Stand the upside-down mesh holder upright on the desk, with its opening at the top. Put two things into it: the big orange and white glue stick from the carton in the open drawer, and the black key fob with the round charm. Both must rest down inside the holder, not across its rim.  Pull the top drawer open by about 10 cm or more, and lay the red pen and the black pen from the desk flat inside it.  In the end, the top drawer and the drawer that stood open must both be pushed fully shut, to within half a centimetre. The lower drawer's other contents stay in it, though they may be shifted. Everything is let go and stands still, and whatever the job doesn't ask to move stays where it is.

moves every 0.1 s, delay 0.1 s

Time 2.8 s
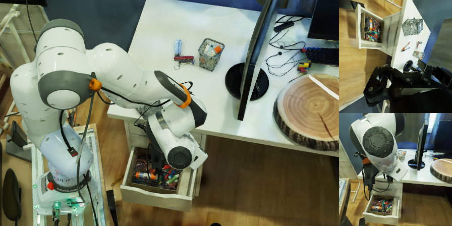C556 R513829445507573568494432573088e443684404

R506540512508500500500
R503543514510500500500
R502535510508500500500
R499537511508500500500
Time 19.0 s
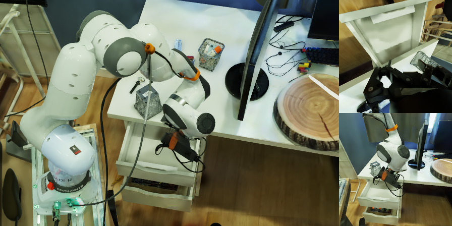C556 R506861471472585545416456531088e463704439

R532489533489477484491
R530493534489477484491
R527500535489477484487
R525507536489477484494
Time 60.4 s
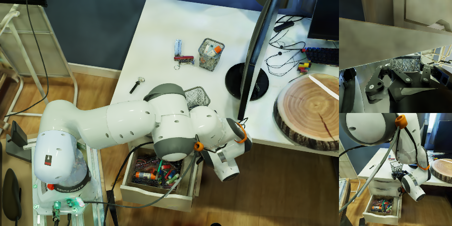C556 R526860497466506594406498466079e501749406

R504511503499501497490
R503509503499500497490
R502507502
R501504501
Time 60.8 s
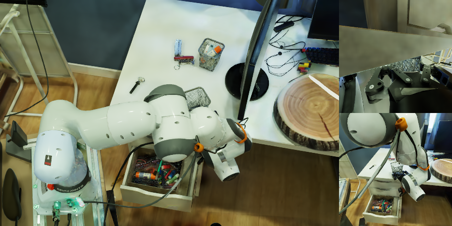C556 R527862497466507594406499466079e502750406

hold
hold
hold
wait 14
R499501499499500500514
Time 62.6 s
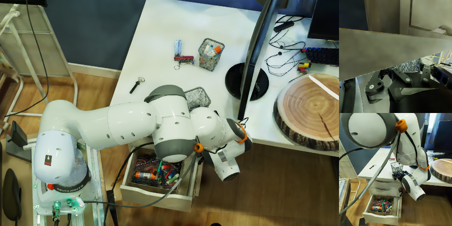C556 R527862498466507594406500466079e502751406

R500501499499500500509
R500501499499500500509
hold
R500496500
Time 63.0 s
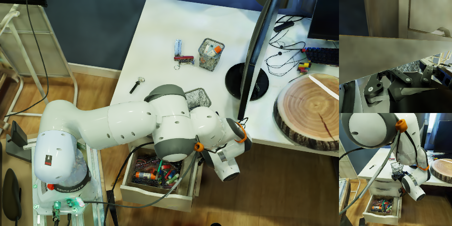C556 R527864497466509593406500466088e502751407

R501495500
R501495500
R501495500
R501495500
R501495500
R501495500
R502496496
R503496492
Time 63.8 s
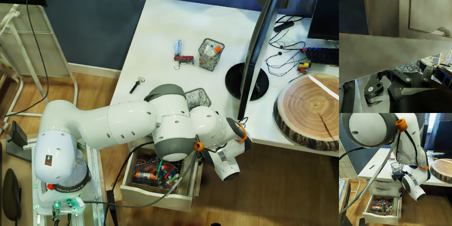C556 R527863497466509593406500466088e502751407

R506495482
R509494473500500500500
R510490463495500499500e498481478
R512485457491500498500e495469478
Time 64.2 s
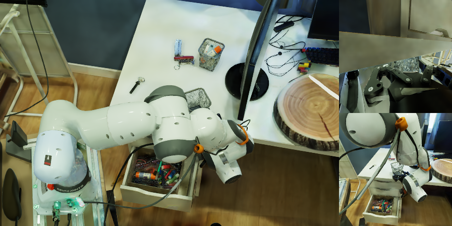C556 R530863493467510594406501467088e501749405

R507472463484501498500
R503462471478502498500
R491447488474502500500
R481436499471502501500
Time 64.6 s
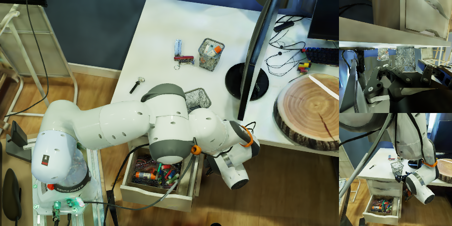C556 R535857483470521593405499469088e498738401

R471436509469503502500
R465439515468505502500
R458455519469507502500
R454470521470509502500
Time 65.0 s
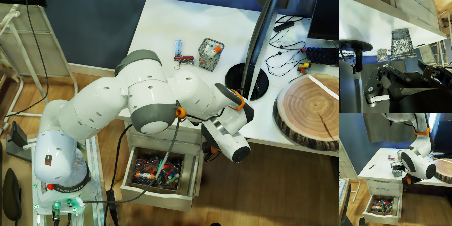C556 R531839486470545584405490472088e485713408

R464485513479508502500
R464495514480508502500
R466502514480509502500
R473504513483508502500
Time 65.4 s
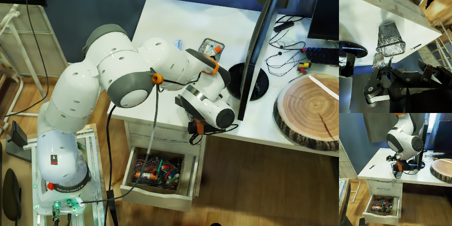C556 R519834492473564572404483479088e469699415

R469503519482507502500
R467501522480507502500
R473500517483506501500
R469500519483507500482
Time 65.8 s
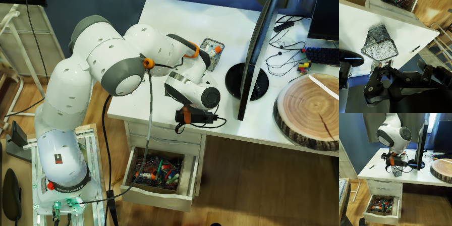C556 R510836498475575561403477489088e463696420

R467501520483508500482
R470502517484508500485
R466503519485509499478
R464504520487510498483
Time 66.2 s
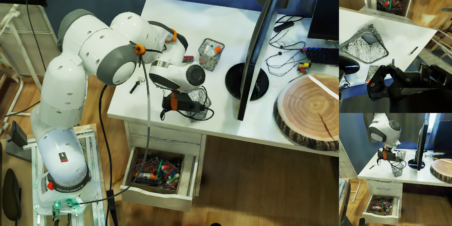C556 R499837505478585548403476499068e456694426

R463506520488511497485
R460507521489512496477
R460507522490512496482
R459508523491512495485
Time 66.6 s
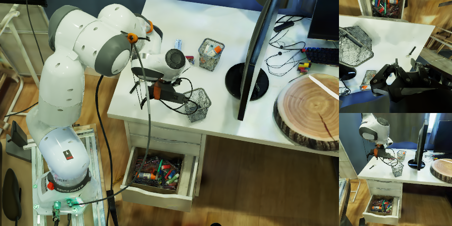C556 R489839510484590541403479510044e451693430

R470505517494510496495
R471510517494511496500
R472515517493512496500
R470520519492513496500
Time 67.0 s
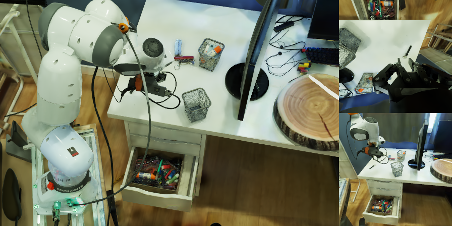C556 R478841516492593535403484520035e446694435

R470530520492513495500
R471538519492514495500
R476542517492513495500
R487534514494510496500
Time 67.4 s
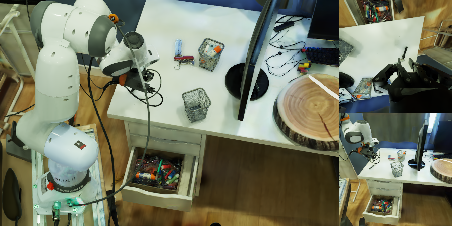C556 R468847520499596528406490533035e439696443

R495531515495509496500
R500528515496508496500
R502527515497508496500
R500526514497507496500
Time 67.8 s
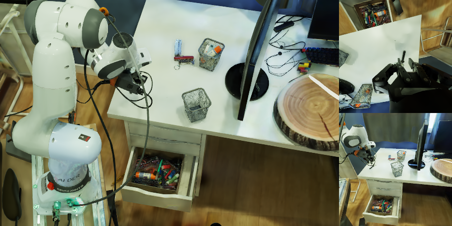C556 R463855521504598522409494540035e433701452

R499524513498505497500
R500521512498504497500e491519521
R501519511498504497500
R502517511498504497500
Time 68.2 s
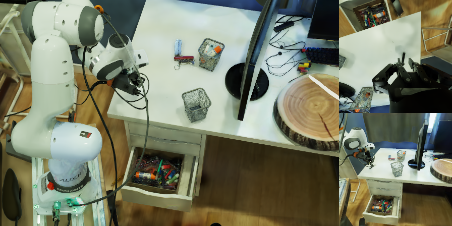C556 R462860523506598519410497544035e429705457

R501516510499504498500
R500516510499503498500
R500514510499503498500
R502512509
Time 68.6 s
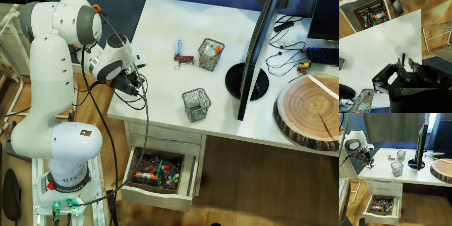C556 R461862523508598517412499547035e427707459

R502509509
R502508508
R503507507
R503507507
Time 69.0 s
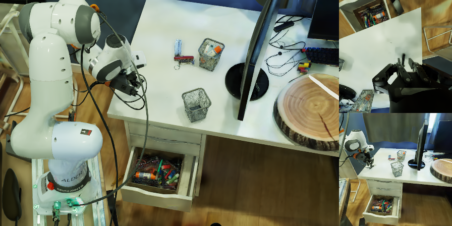C556 R461863524509598517412500548035e426708460

R502506506
R501505504
R500503502
hold
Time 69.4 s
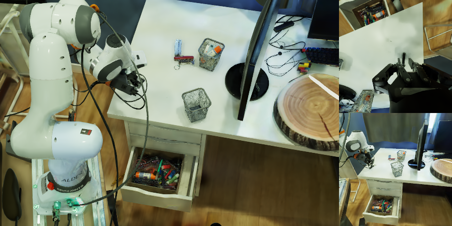C556 R462865525510598516412501548035e426710462

hold
hold
hold
hold
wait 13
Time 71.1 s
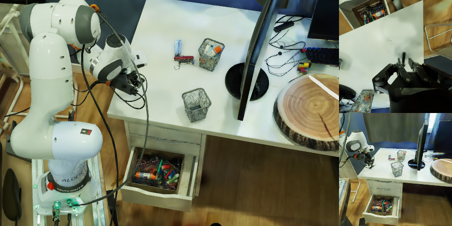C556 R462865526510598517413501548035e426710462

hold
hold
hold
hold
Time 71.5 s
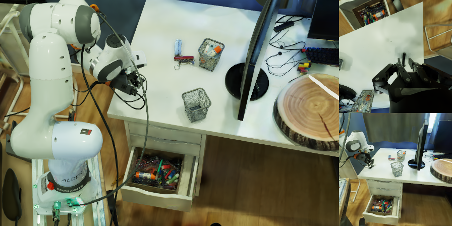C556 R462865525510598516413501548035e426710462

hold
R500504501
R499507501
R499511501
R499514501
R500517501
R501519501
R502517502
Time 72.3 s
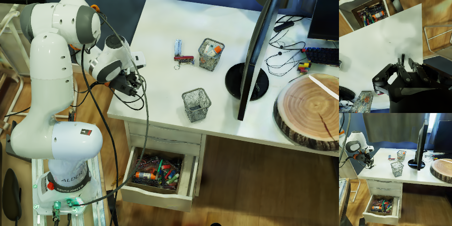C556 R461866525509598516412500548035e426711462

R503517503500499500500
R503517504
R503516505
R504514506
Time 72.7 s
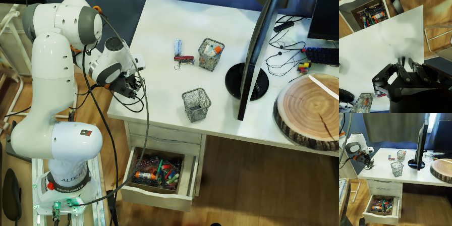C556 R460869524509598516412500548035e427712463

R504512507
R504511508
R503510508
R503509506
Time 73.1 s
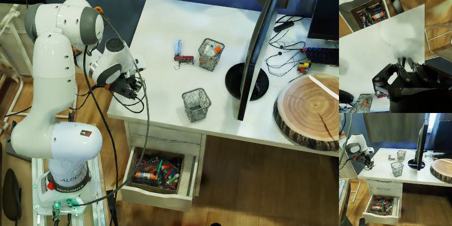C556 R460869524509598516412500548035e428713464

R503507504
R502505502
R500502500
R499502499
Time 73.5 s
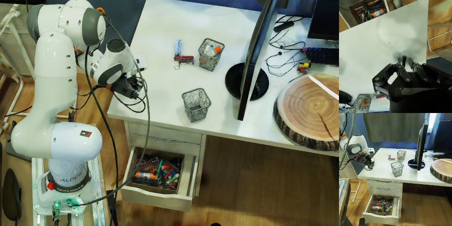C556 R461871526509598517412500547035e429714465

R499502498
R499502498
R499501498
R499499498
R499499498500501500465
R499499498500500500465
R499499497499500500468
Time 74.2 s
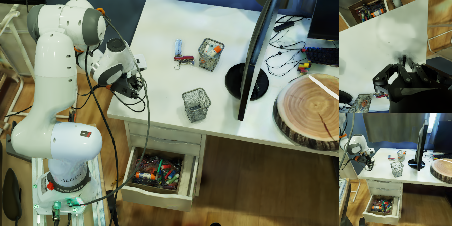C556 R461871526509598517412500547022e429715465

R500500496499500500478
R501500495499501500488
R501500495499501500490
R501500495499500500490
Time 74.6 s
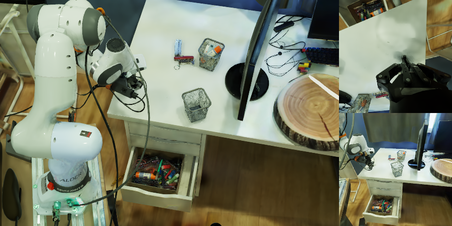C556 R461871527509598517412500547010e429715465

R501500495499500500490
R501500495
R501500495
R501500495
R501500495
R501500495
R501500495
R501496495
R501492495
R501479495496500502490
R500467495494500503490
R498450496489500506491
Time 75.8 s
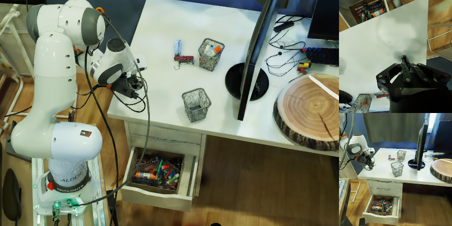C556 R463870525509598515412501547010e426713464

R493435499487501508491
R492429500486501509491
R492431498486502509491
R494445495488502507491
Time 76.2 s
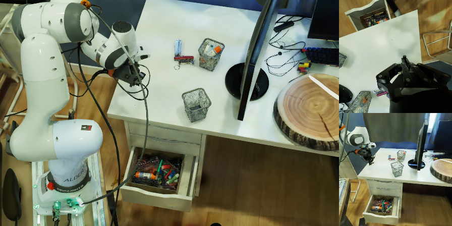C556 R462855527502600502411500546010e421706459

R496458493490502505491
R497473492493502503490
R497483492495502501491
R498487493496502500491
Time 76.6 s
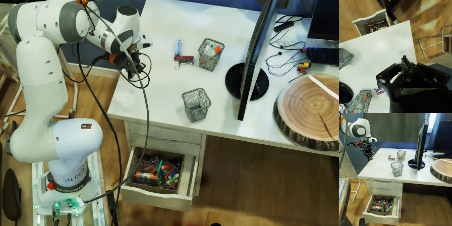C556 R461848527497600497411499546010e421702454

R498488494497501500491
R498488494497501500491
R499488495
R498488496
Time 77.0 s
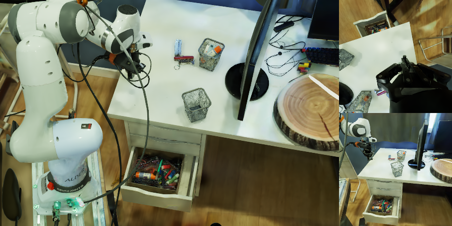C556 R461847526497600495411500546010e421702454

R498490498
R498493498
R499497498
R499501498
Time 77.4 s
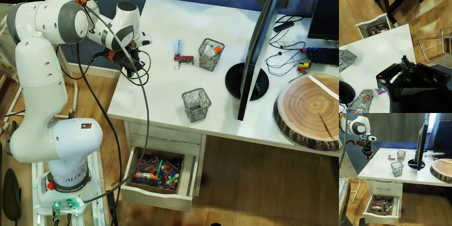C556 R461844525497600493412500547010e421701453

R500503497
R500503497
R500502498
R500502500
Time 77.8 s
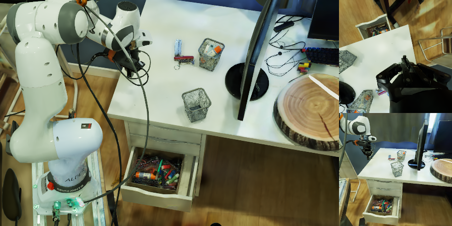C556 R461844525496600493412500547010e421700452

hold
hold
R500501502
R500501502
R501501502
R501501502
R501501502
R501501502
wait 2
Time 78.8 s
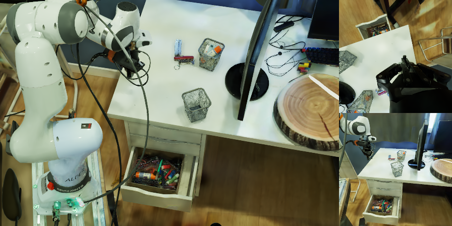C556 R461844525496600493412500547010e421700452

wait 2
R504498498498499500491
R508496495497498500491
R520488489492495501491
R531481483487493502491
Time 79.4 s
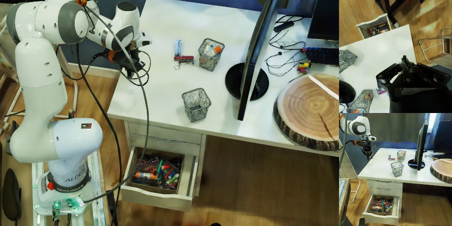C556 R462844524497600493411501546010e421700452

R528482486488494503491
R532478486487493504491
R533477484485491504491
R535476483484491504491
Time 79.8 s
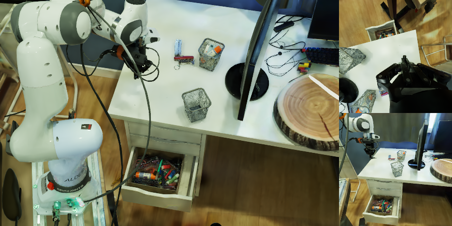C556 R469840519496598482409504541010e424700452

R538475483483490504491
R541476483482490503491
R540477483482490503491
R541478483482490503491
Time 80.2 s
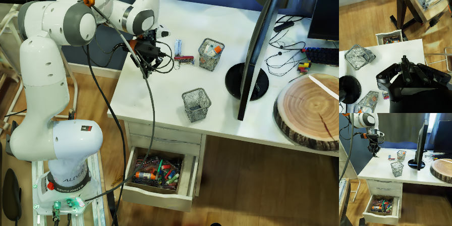C556 R479832513495595468405506531010e427701453

R541477483481489503491
R540477484481490503491
R541479484481489503491
R543480483481489503491
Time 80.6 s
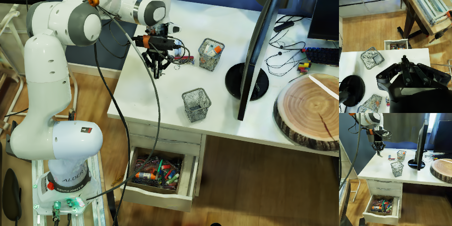C556 R490826507497588453402507521010e430705457

R541483484482490503491
R542486483481490503491
R544489482480490503491
R542492483481490503491e521535522
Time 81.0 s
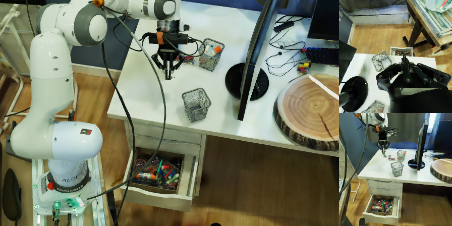C556 R503821500501579438401507508010e435712462

R544496483481490503491e522537522
R544498483481490504491
R540499485482491504491
R538507486483492504491
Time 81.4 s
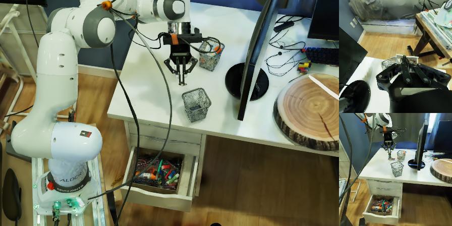C556 R515820494506569428400506498010e439718466

R537515487483492504491
R527514492486494503491
R518525496489496503491
R511532500492498502491
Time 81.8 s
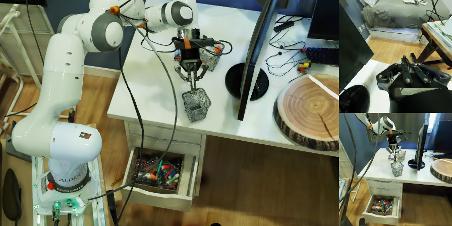C556 R525825489510559420401503490010e443728470

R507534501494498502491
R505533502495499502491
R504530504497499502491
R504527506
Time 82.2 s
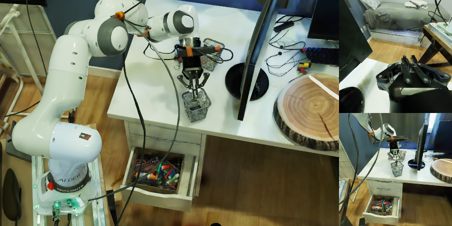C556 R527834487511555417401501488010e446736473

R503523507
R502520507
R501517507
R501515506
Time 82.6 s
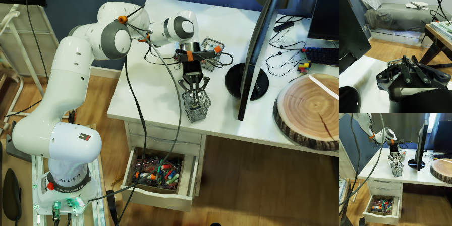C556 R527840487512553416401500487010e447741474

R500515506
R499515506
R499516506
R499514506
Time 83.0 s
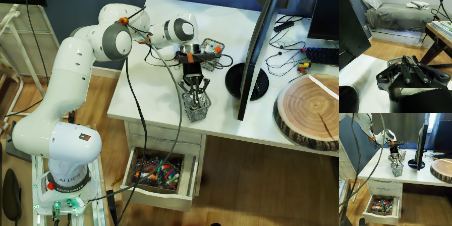C556 R528843487512553416401500486010e448743474

R498511506
R498509506502502500491
R498507506502503500491
R497507506502503501491
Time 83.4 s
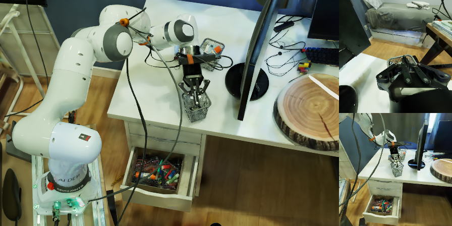C556 R528844487512553416401500485010e448744474

R497506506502503501491
R497506504
R497504502
R497501500
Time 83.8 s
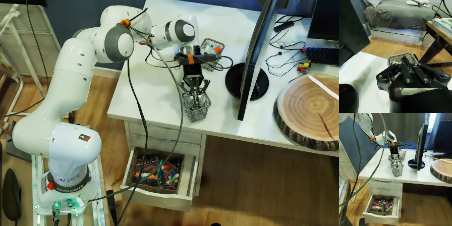C556 R528846489511555417401500487010e449745474

R497499500
R497497499
R498497499
R499498499
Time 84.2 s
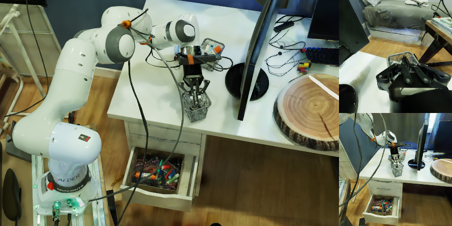C556 R528846489510555417401500488010e449746474

hold
hold
hold
R500499499500500500514
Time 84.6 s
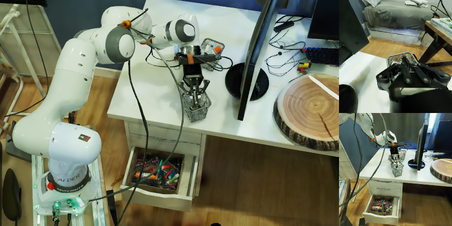C556 R527846489510555417401499488010e449746474

R500499499500500500511
R500499499500500500511
hold
hold
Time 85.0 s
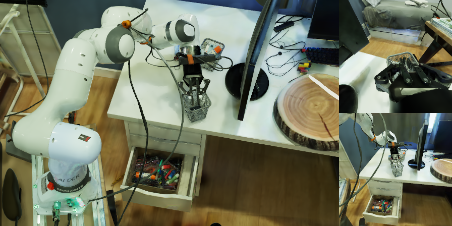C556 R527846489510555417401499488020e449746474

hold
hold
hold
hold
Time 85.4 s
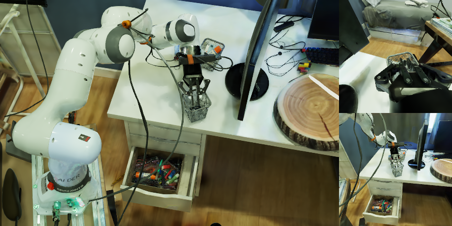C556 R527846489510554417401499488020e449745474

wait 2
R500495501
R500490502
R499477504
R499465507
R497460500502496502500
R496458492504493503500
R494469474507489506500
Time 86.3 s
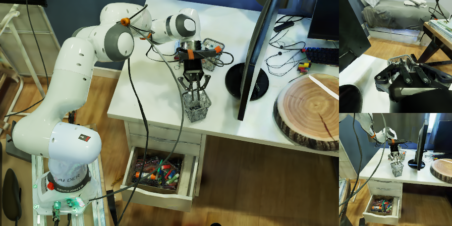C556 R527839490509556417401499489020e448741473

R492481459509486508500
R491491457509486508500
R488497451510486509500
R487500449511484509500
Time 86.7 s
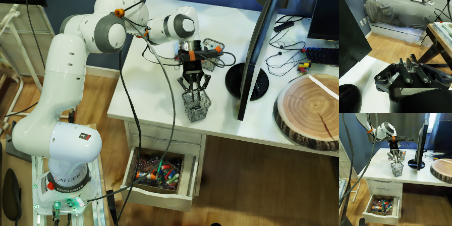C556 R527834482512562423402495481020e445725468

R487501450511484509500
R485501449512483510500e494438449
R484502449514483510500e497441444
R485502454514484510500
